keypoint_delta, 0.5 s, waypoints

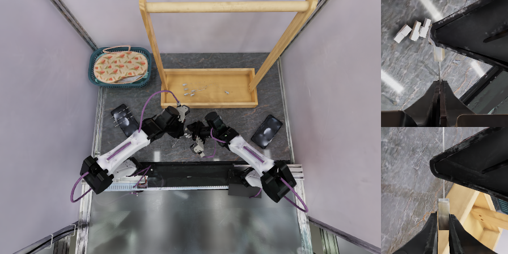R -5 870 183, -85 53 0, -49 -78 38, 8. L -38 869 160, 56 81 17, 75 -40 -54, 0. Camera 1004, 0 98 21, 100 0 0

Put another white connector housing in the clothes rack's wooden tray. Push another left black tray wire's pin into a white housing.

R500499499496494506504507500 L498500498498500502505496497
